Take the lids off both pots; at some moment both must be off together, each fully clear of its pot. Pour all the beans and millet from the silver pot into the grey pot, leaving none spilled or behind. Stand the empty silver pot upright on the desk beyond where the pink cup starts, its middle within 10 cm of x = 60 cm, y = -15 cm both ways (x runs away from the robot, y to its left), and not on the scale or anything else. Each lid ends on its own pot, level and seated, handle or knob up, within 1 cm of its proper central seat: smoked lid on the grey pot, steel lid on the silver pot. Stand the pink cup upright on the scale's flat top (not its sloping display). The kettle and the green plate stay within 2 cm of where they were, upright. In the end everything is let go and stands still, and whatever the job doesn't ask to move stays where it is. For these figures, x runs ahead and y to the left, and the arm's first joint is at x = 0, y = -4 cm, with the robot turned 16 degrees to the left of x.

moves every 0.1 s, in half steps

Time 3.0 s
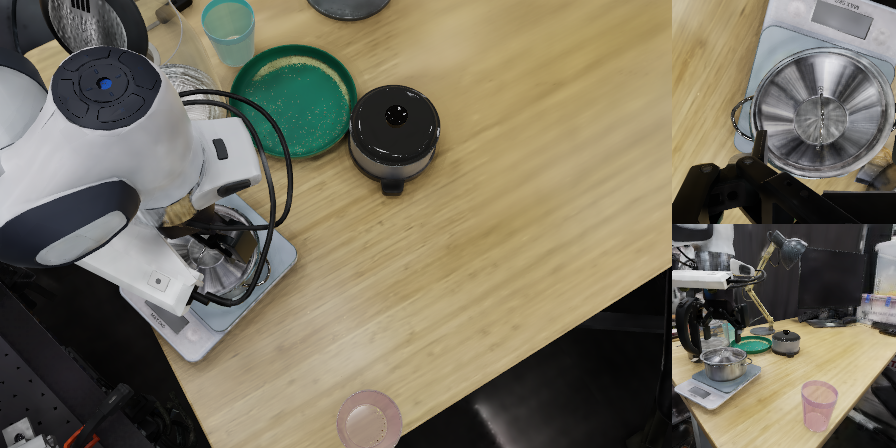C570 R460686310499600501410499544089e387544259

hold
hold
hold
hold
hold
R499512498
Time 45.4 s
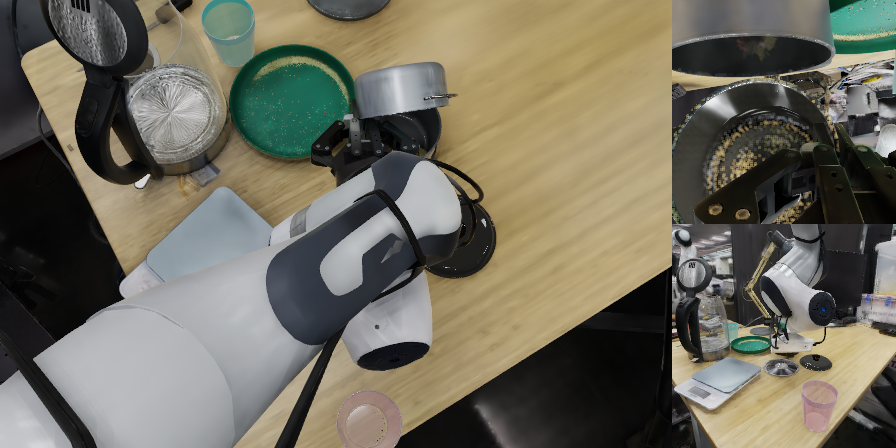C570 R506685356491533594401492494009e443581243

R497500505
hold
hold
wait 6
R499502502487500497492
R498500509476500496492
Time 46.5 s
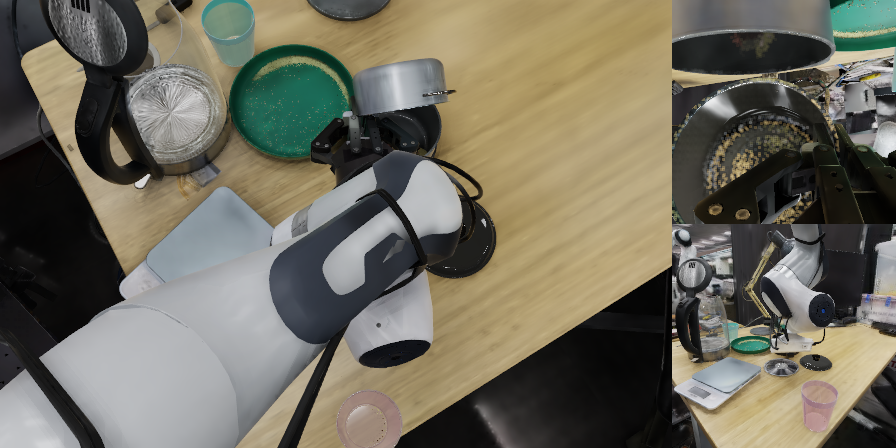C570 R506685357491533594401492493009e443581244

R496502516459500492492
R495500520446500492492
R493492512438500492492
R494484502435502490492
R500476477435506490492
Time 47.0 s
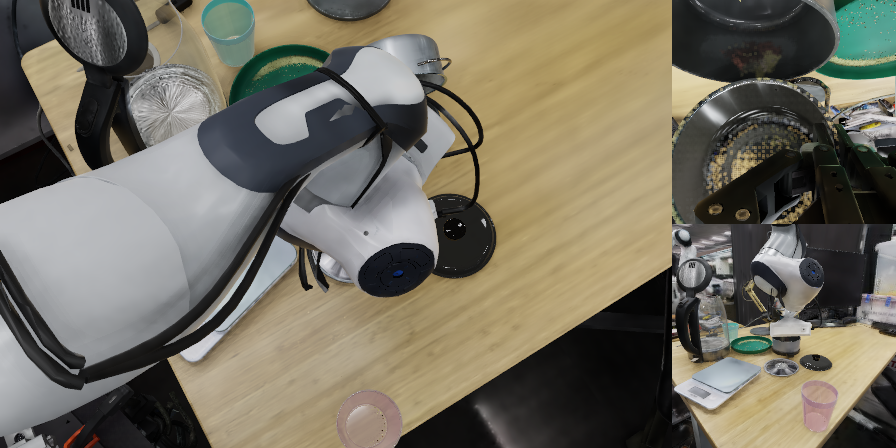C570 R505685362491557581400495492009e437572256

R503472456437508490492
R504468437437510490492
R501468427437512490492
R501466425437514490492
R499466428439514489492
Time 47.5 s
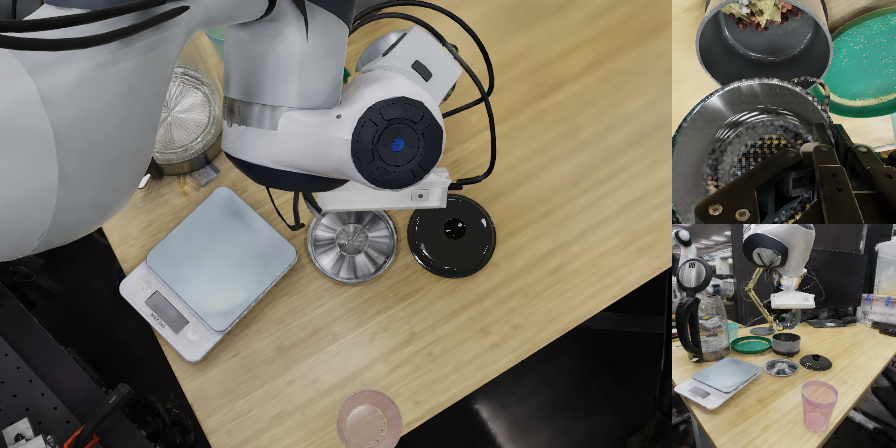C570 R507679355496583556400499495009e425562267

R497466428441514489492
R495468427442512491492
R494470423442512493492
R497472420442512493492
R502474421444514492492
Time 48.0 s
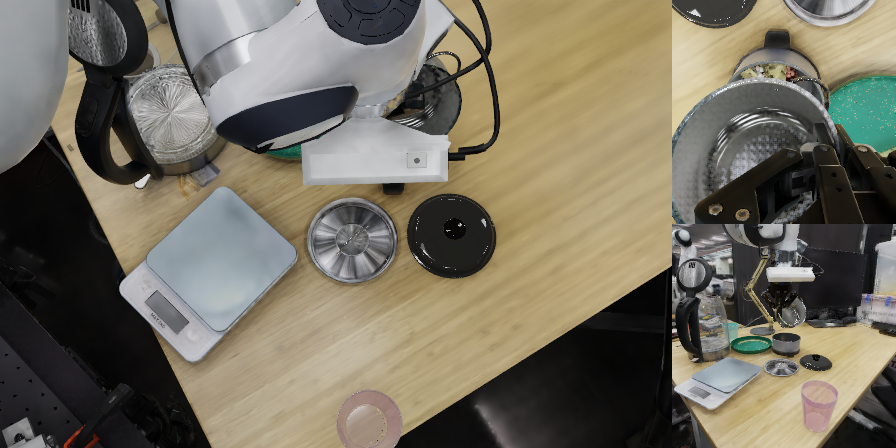C570 R507674344503597523400504498009e416557273

R506476422444514492492
R509482419446514492492
R513488418446512492492
R515496411447512494492
R518504406447514494492
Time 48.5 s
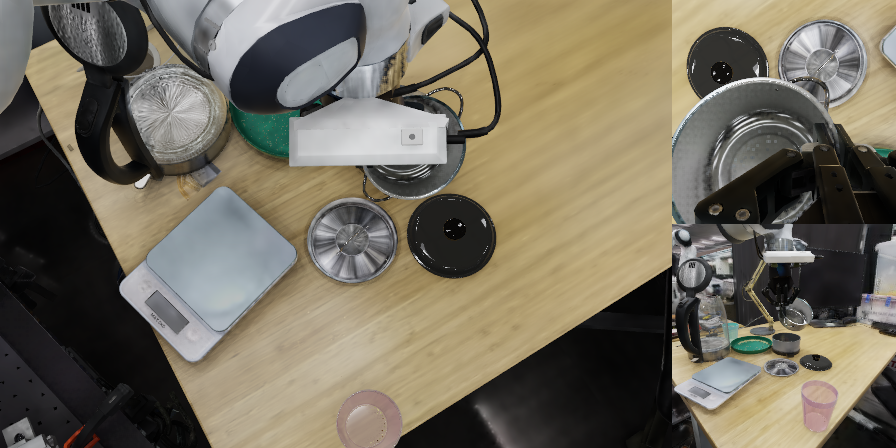C570 R507671328506599488400506501009e413556275

R520510406448514493492
R525518406448512493492
R525522408448512493492
R525524408448512493492
R526524410448512493492
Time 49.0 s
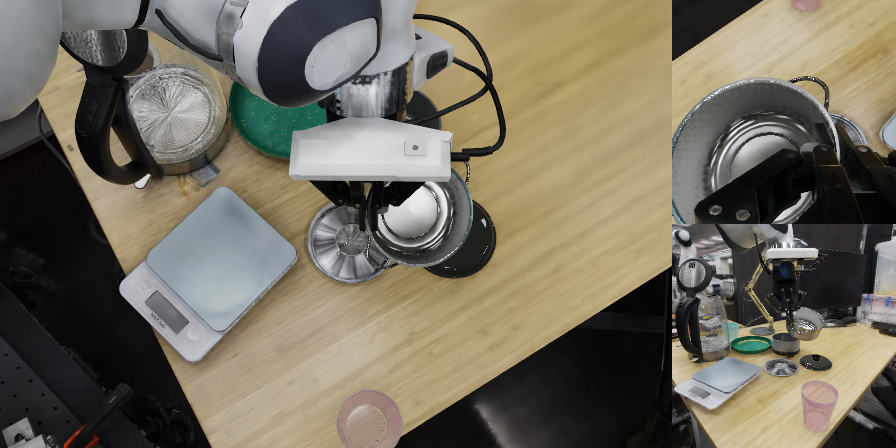C570 R508673309505590458400507505009e415559279

R526522410448512493492
R527530416450510493492
R528538420452510492492
R527556431459508492492
R526570441462506491492
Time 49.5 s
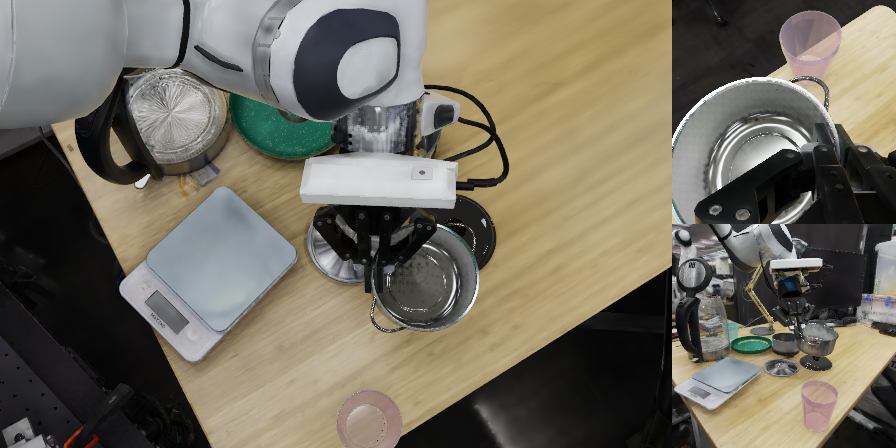C570 R510679293502576434401509508009e421566285

R523582454469504492492
R522588467475504492492
R520564480481502493492
R520560490487500491492
R519552495490500492492
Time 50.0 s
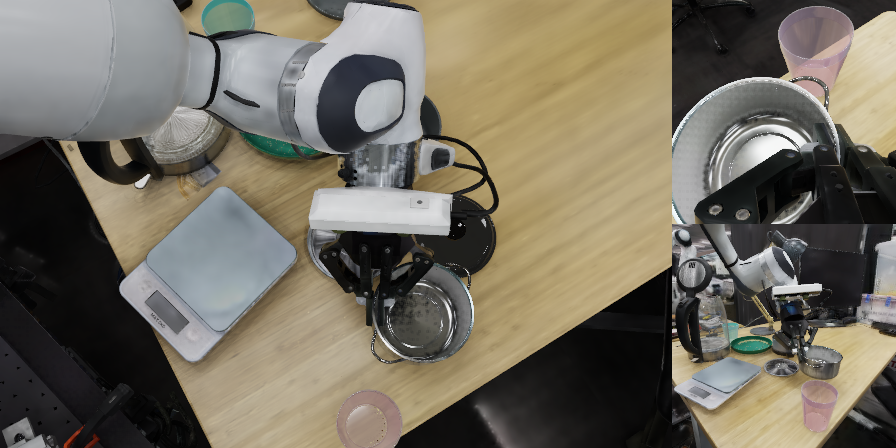C570 R511693287500567426401510509009e427575291

R518550497494500491492
R518548499494500491492
R518546499495498491492
R519542501497498490492
R519534501497498490492
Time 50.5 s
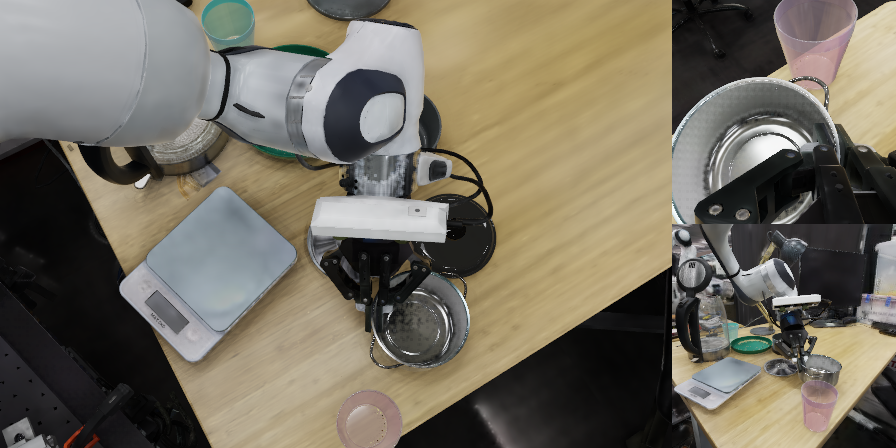C570 R511699287499565424401510510009e429580293

R519532503500498492492
R519532503500496492492
R519532503500496492492
R518534504500496492492
R517534502500498492492
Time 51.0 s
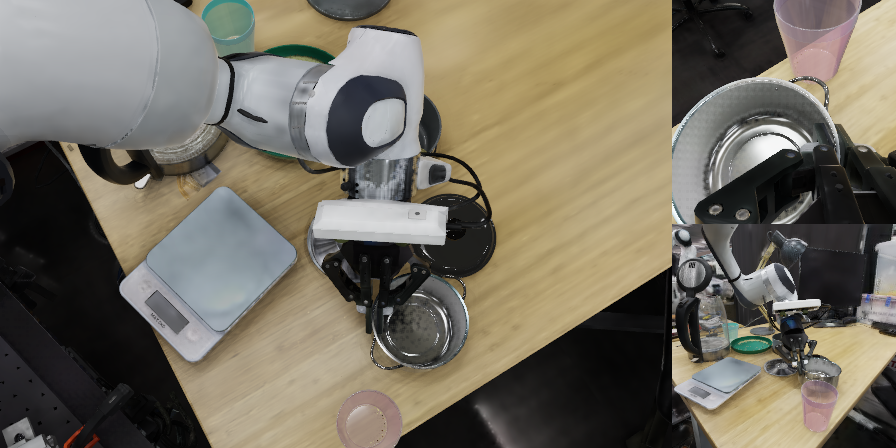C570 R511702287499565424401509509009e430582294

R517528502499498490540
R518524504501498489540
R518520504502496491540
R518518504502496491535
R515518502500496492526
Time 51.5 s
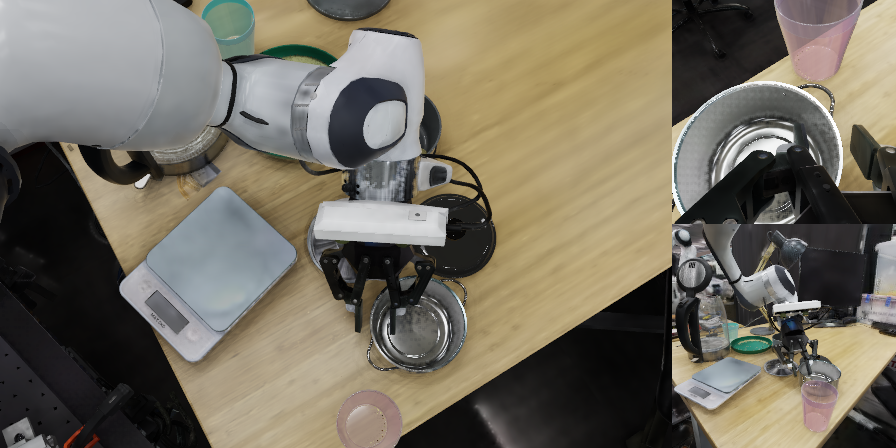C570 R512703287500565424401511510042e431583294

R513520503500496492517
R509518502500498494508
R504516501
R502508501
hold
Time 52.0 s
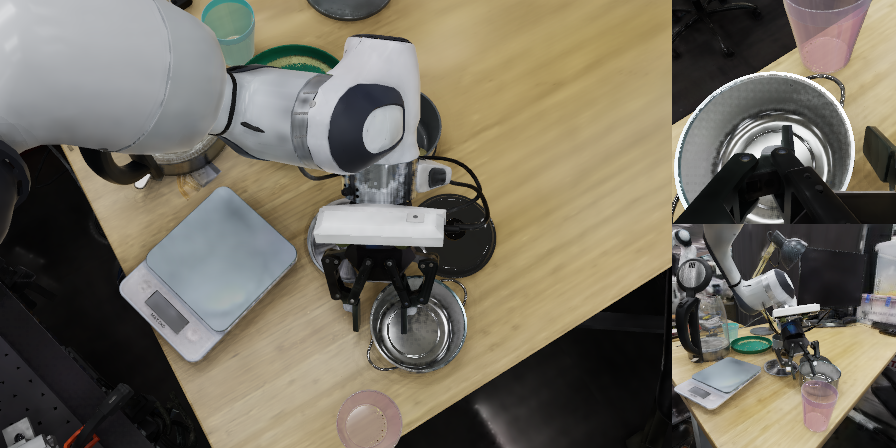C570 R513705287503565424401514508055e432584294

hold
hold
hold
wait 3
R497498497
R497498497
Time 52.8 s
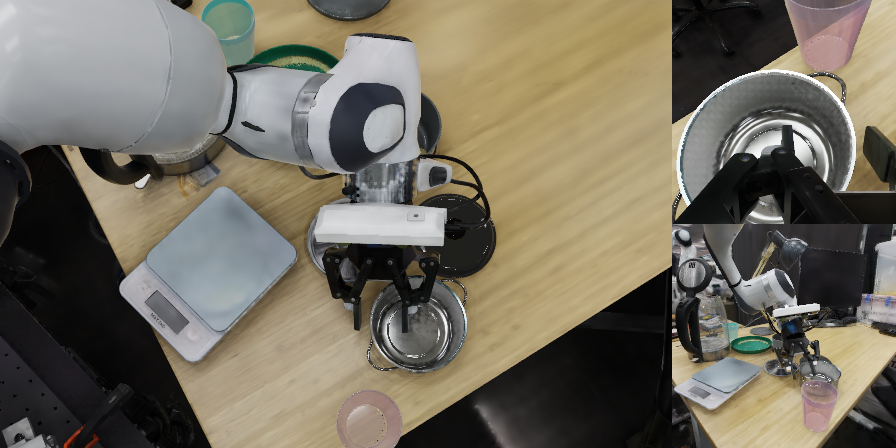C570 R514705287503565424401514508055e432584294

hold
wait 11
R496480507
R496458516
R500438531504502501500
R506426544508504500500
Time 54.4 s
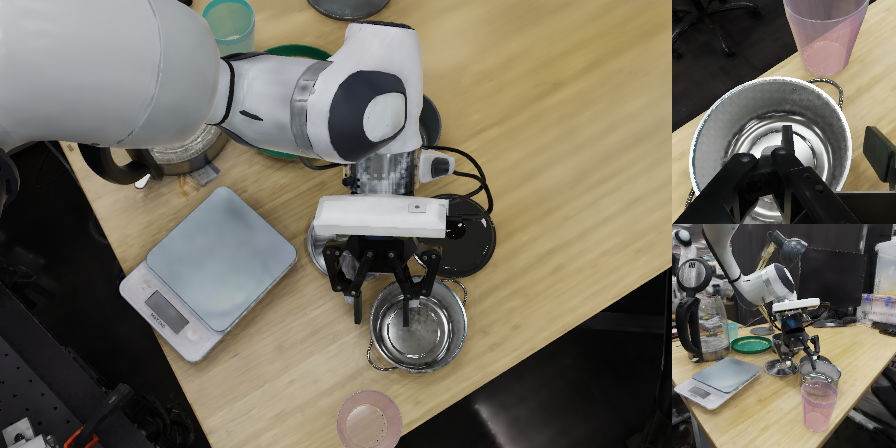C570 R514700289503566425402515509055e431582293

R519438557522512496508
R530456564534520495508
R537480567543526497509
R544496565546528496500
R553510565548528495506
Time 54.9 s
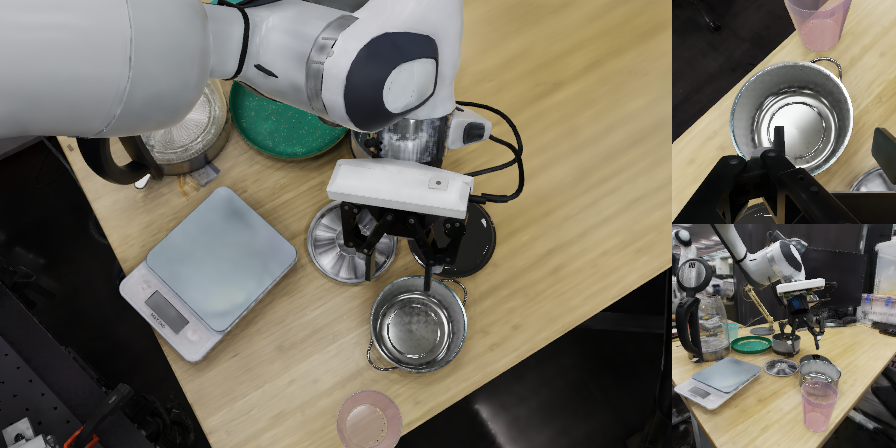C570 R518691299498579438405517525066e430577289

R557518567550528493500
R559520571551528490508
R559522573551528490500
R561526575551528488506
R561528575551530488500
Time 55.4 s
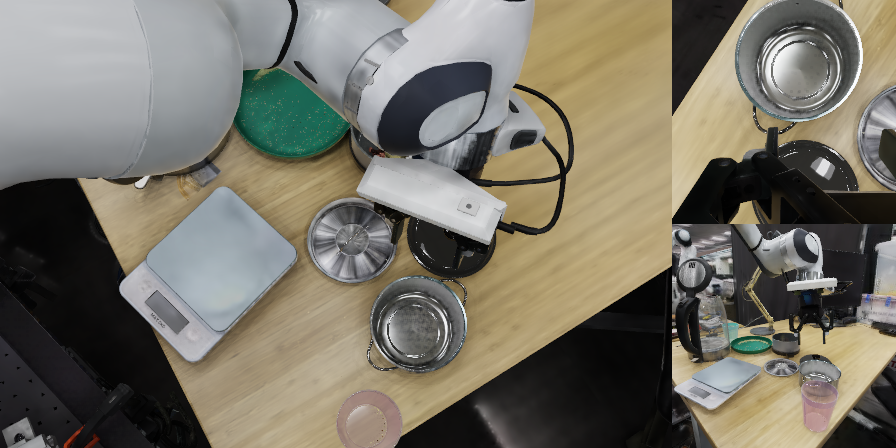C570 R527691309495593464411512544075e434578284

R563534574549530489506
R563538574549532489500
R551536559537524492500
R545542552531520492505
R542546549527518493505
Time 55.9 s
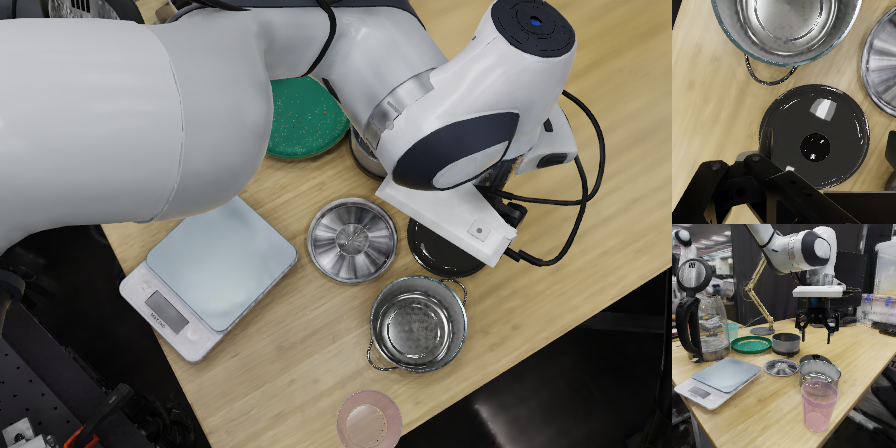C570 R534694317496599487419505558084e437579280

R540548547527518493500
R539546543523516494500
R534538532517512495500
R528536528514510496500
R525534524512508497500
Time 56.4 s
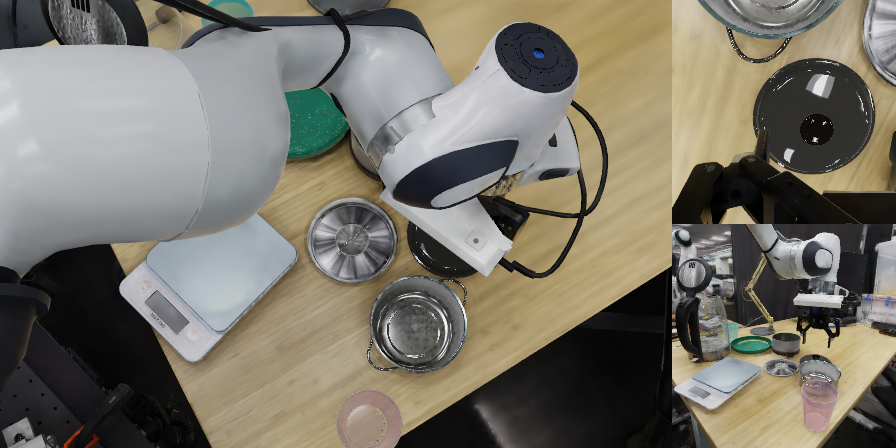C570 R536699321498600496422501563086e439582279

R525534522512506497500
R524536520510506497500
R524538520510506497500
R524536520510506497500
R522530519510506497500
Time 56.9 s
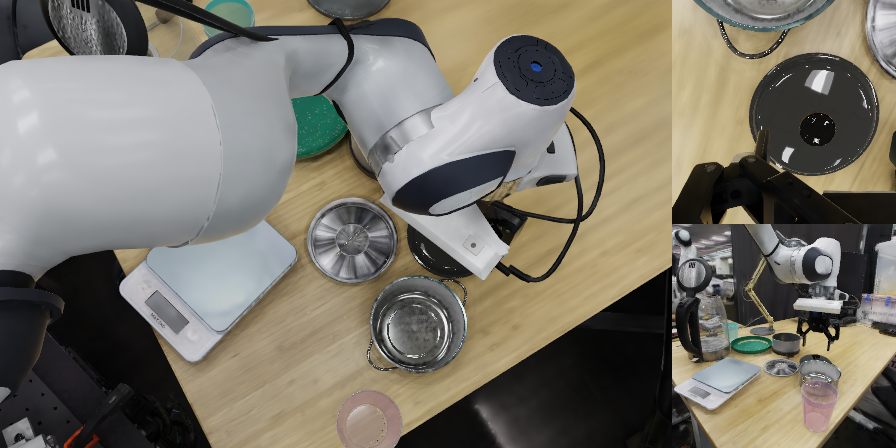C570 R537702322498600498423500564086e440584279

R521524517508506498500
R521520517508504498500
R521518517508504498500
R521518515508504498500
R518518512505502497500
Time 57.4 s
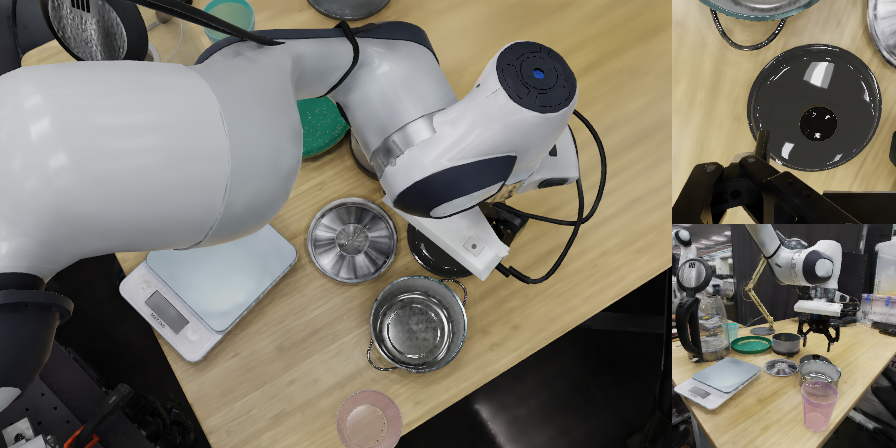C570 R538704323499600501424499566086e441585279

R512514507
R507508504
hold
R502496499
R499494498
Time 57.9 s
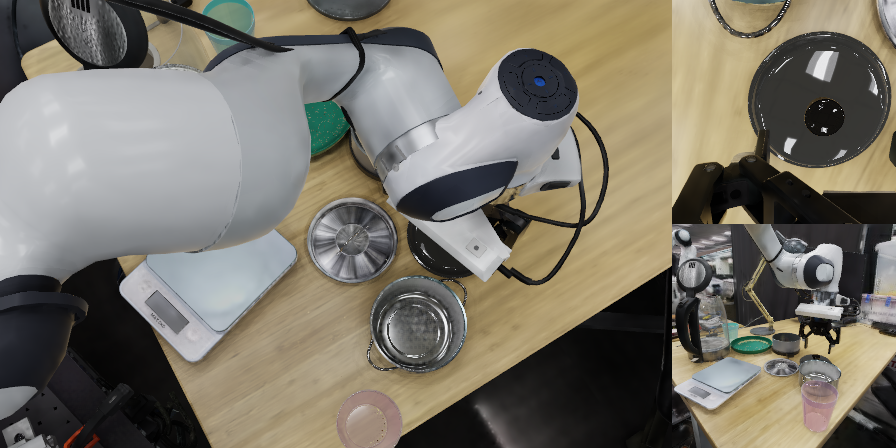C570 R540705324500600502425498566086e442587279

R497496497
R495498497
R495498497
R495498497
R495498497
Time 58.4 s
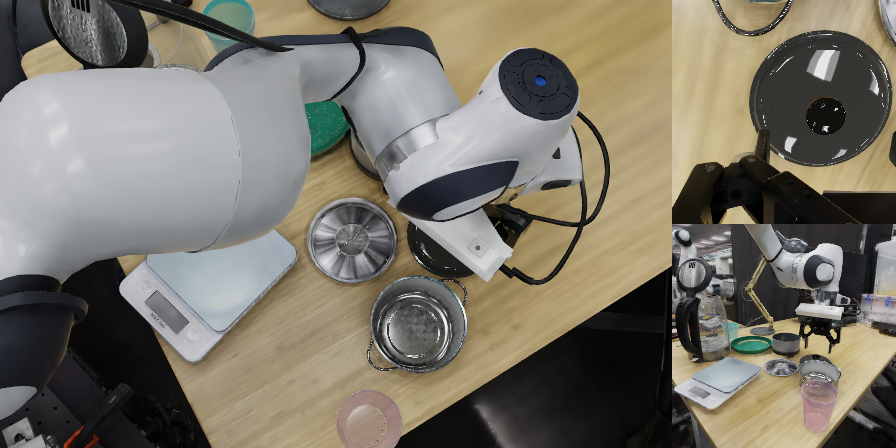C570 R540705324500600502424499565086e442587279

R495498497
R495498497
R495498497
R495498497
R495498497
R495512495
R494526491499502502500
R495536489
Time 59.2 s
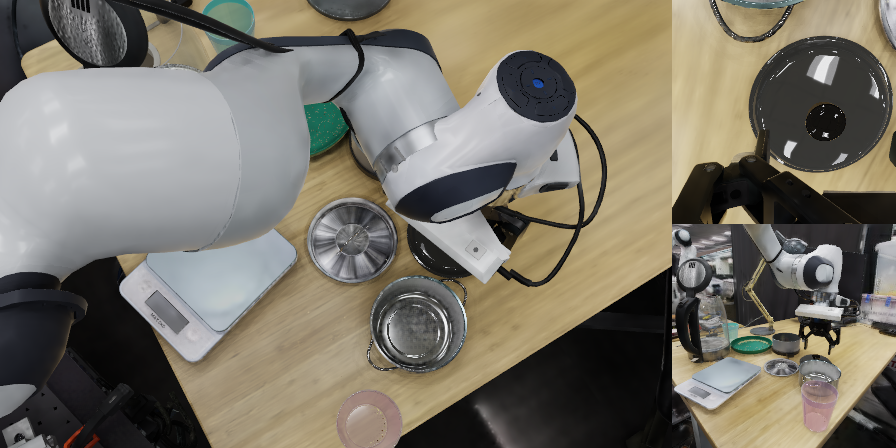C570 R539706323499600501424499566086e442587280

R497542490
R498530494
R497518497
R500508500501502498460
R502504501501502498460
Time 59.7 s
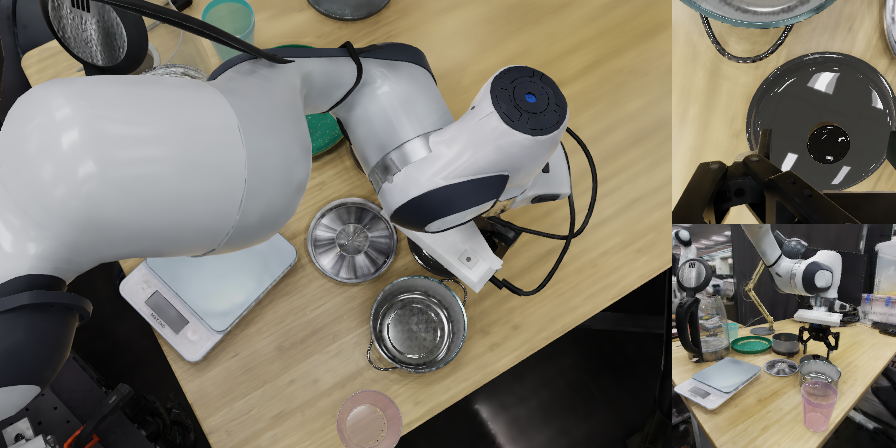C570 R538710322498600501425498566078e442588280

R502502501501502498460
R502502501501502498460
R502502501501500498460
R502502501501500498460
R501502502501500498460
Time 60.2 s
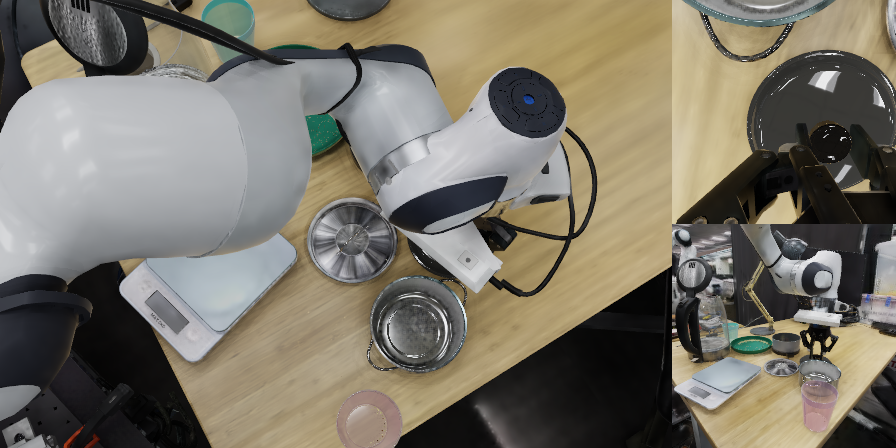C570 R538710322499600501425499566033e442588280

R500500500502500499466
R500500500500500500470
R500500500500500500470
R500500500500500500470
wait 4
R500482500
R500462500
R498438501
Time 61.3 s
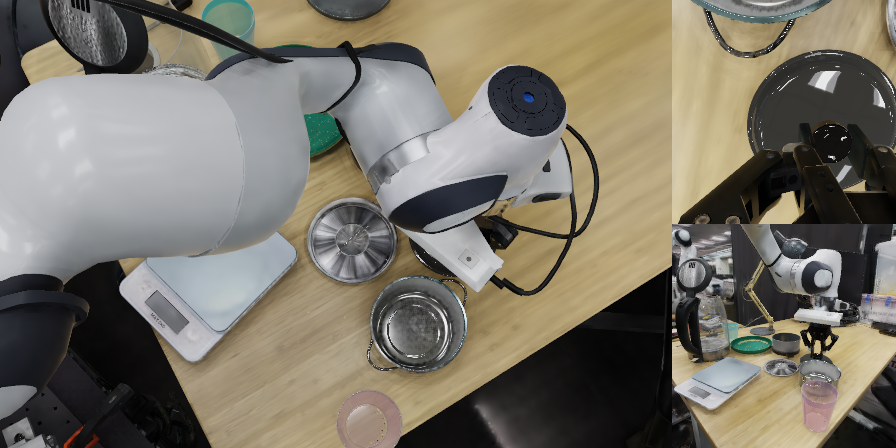C570 R539708322500600502425499566030e442587279

R496418499
R491418496
R486424495
R484450494498500507490
R484474494498502507490
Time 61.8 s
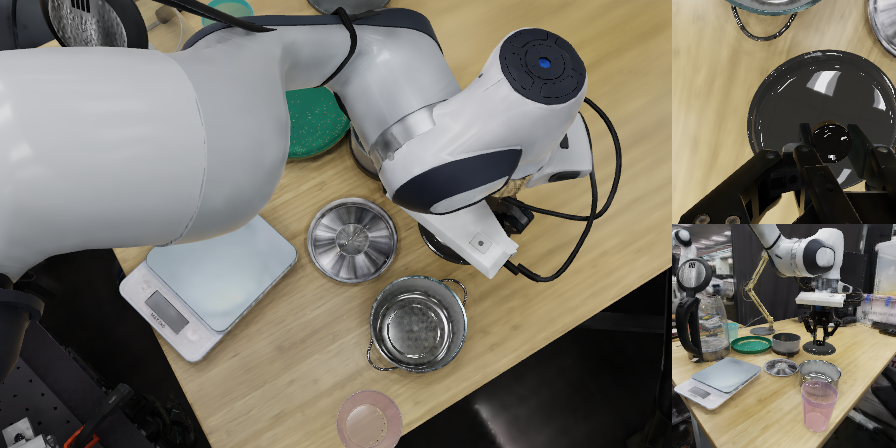C570 R540696323502600502425500566030e439581278

R484492494498502507490
R486500495498502507490
R488498495498502507490
R491496496
R493494498
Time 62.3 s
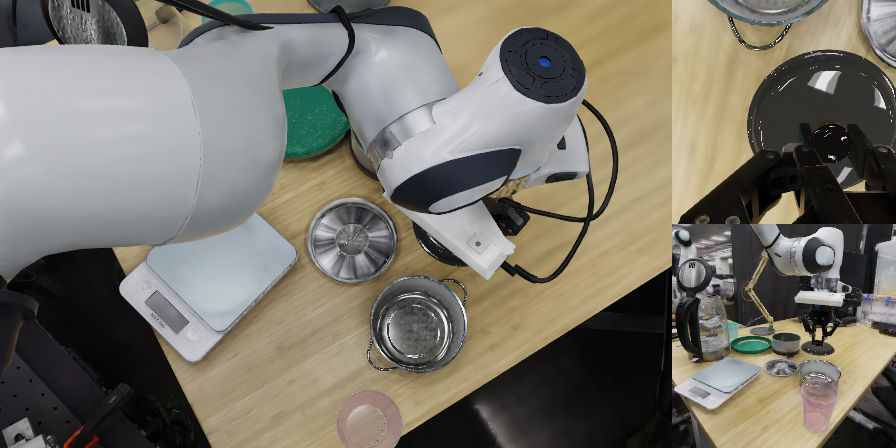C570 R538696322500600501425499566030e438580278

R498494501
R502494501
R504496501
R504498501
R504502501
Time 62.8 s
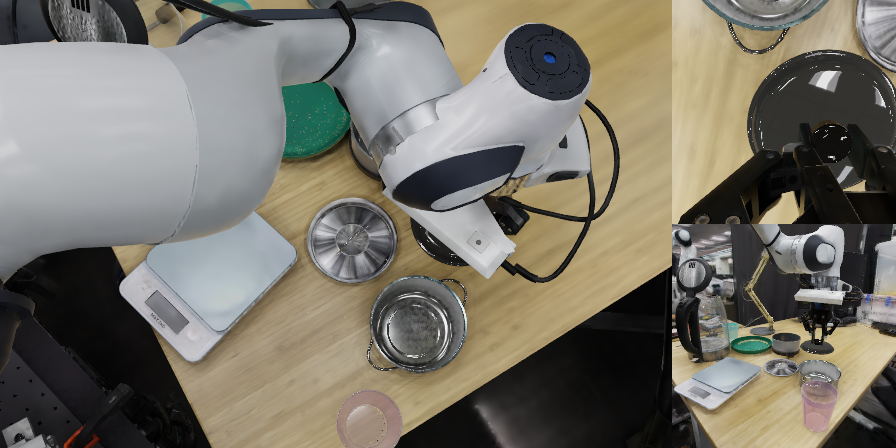C570 R538695322499600501425499566030e438580278

R504502501
R502504501
R502504501
R502504501
R502504501
R496490516
R487478528
R474472550
R462470566
R452472577
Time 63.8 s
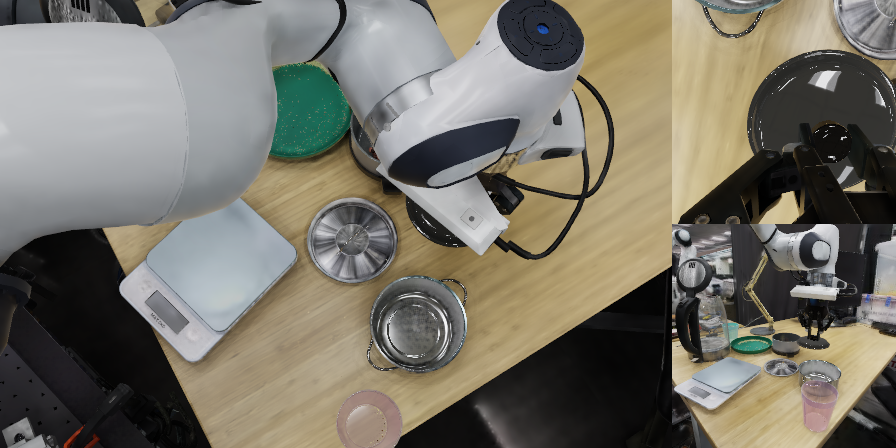C570 R535692329499600502426498567030e437579280

R448474578
R447478574
R448480570
R448482568
R451484565
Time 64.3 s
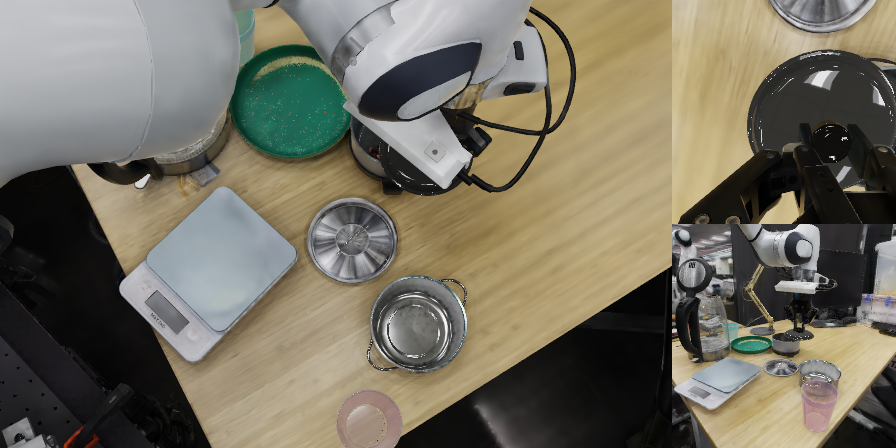C570 R527689345499600502426498567030e433578285

R462486545
R469490537
R473492530
R476494527
R478494527
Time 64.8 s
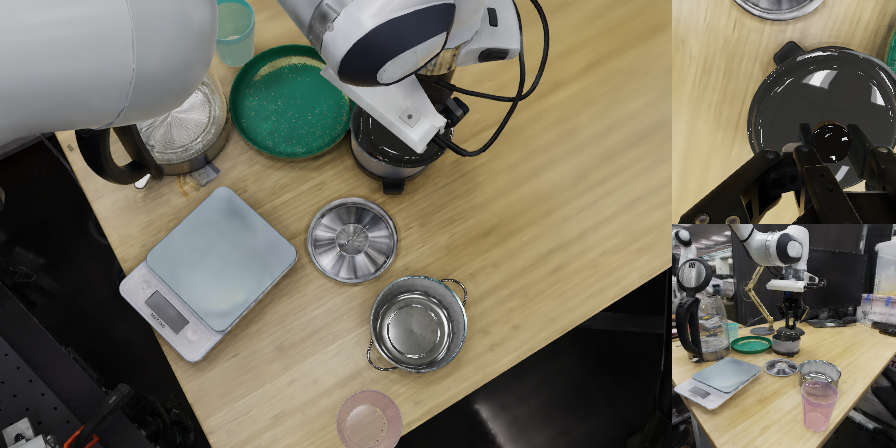C570 R521689353498600502426497567030e431578288

R484494519
R489502511
R491508506
R495514503
R495518503
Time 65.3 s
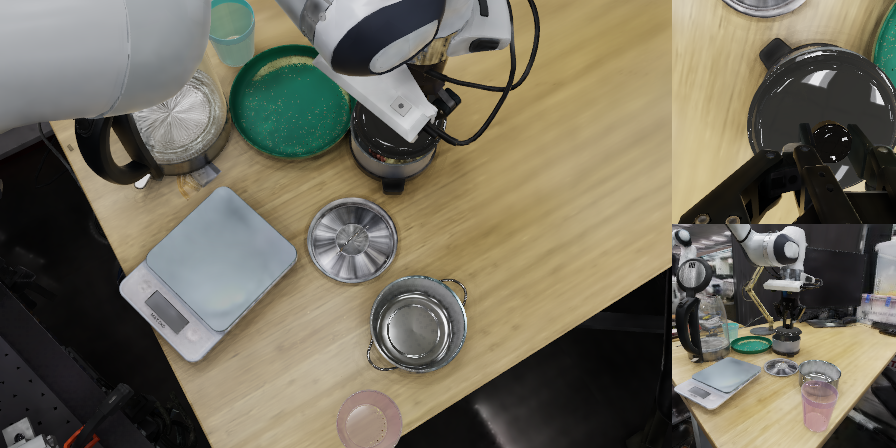C570 R519689355498600502426497567030e431578289

R493522506
R496520507
R498516507
R502510506
R503506505
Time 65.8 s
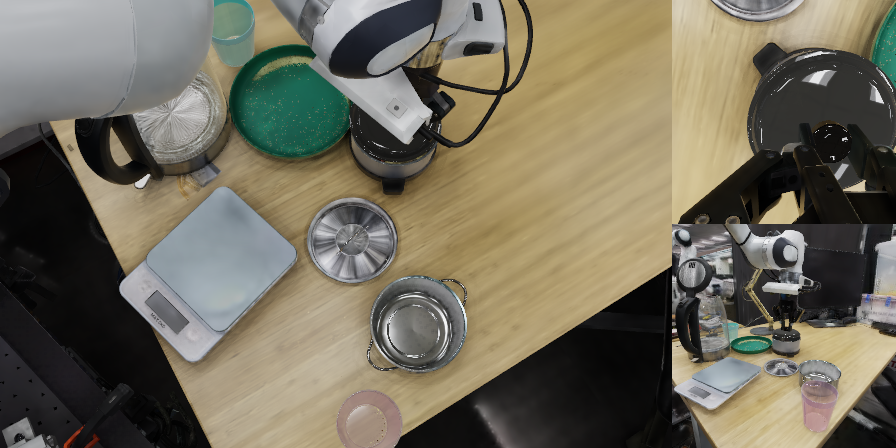C570 R518692356497600501426497567030e431579290

R505504505
R505504505
R505504505
R505504505
R507504502
R506504500
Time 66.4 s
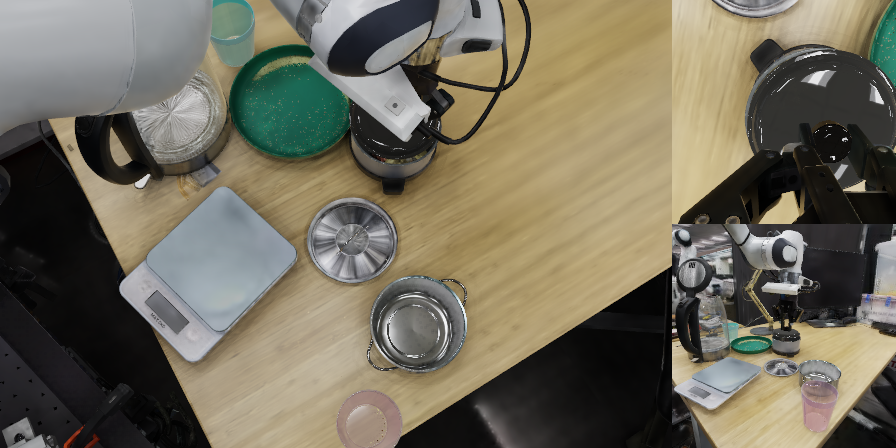C570 R518692357498600502426497567030e431579290

R505504497
R503502495
R501500496
hold
hold
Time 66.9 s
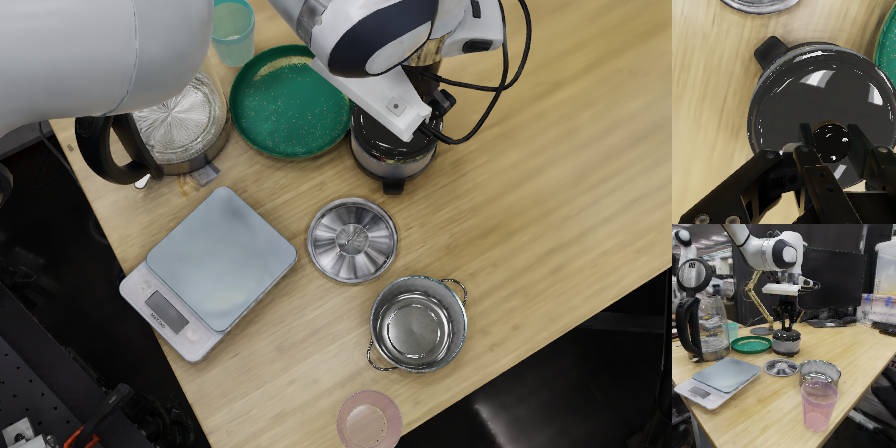C570 R519693357499600501425499567030e431580291

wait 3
R498504501
R498510501
R500512500
R500516500
R500518500
R501514502502500499540
R501510502502500499540
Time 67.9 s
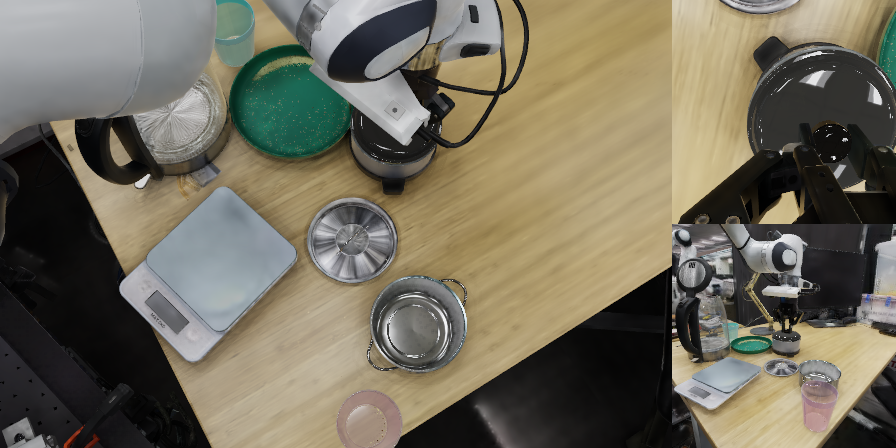C570 R519695357499600501425499567034e431580291

R500504500500500500540
R500502500500500500539
R500502500500500500530
R500502500500500500521
R500502500500500500512
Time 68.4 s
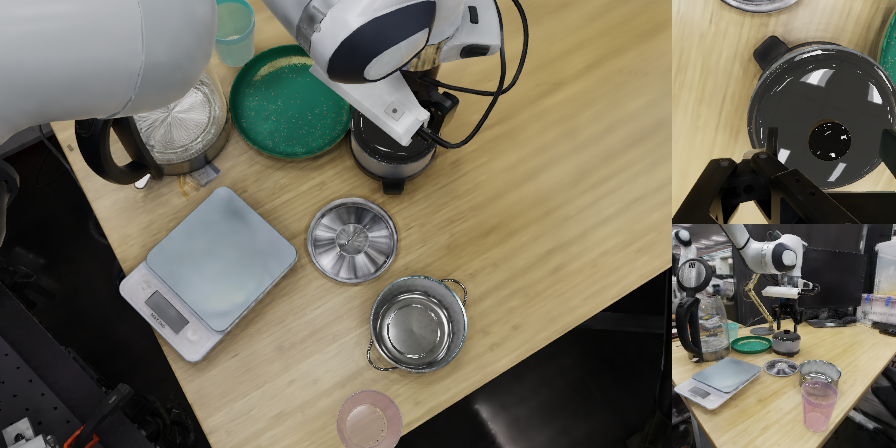C570 R519695357500600501425499567076e432581291

hold
hold
hold
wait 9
R498482494500500500511
R495466489500500500511
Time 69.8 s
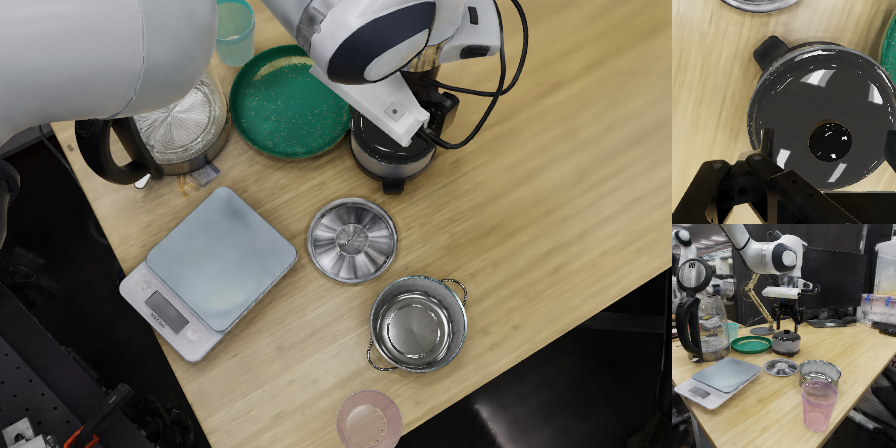C570 R519695357500600501425499567085e431580291

R486466464500500500508
R474472441
R462486421501502502500
R456496412
R452504407
